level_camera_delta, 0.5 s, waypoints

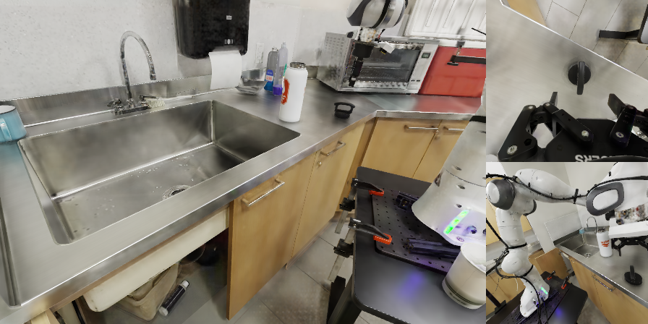R 490 215 1069, -4 100 3, -36 1 -93, 88. Camera 361, 3 51 86, 100 -5 0

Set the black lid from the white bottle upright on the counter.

R505496496497501495500
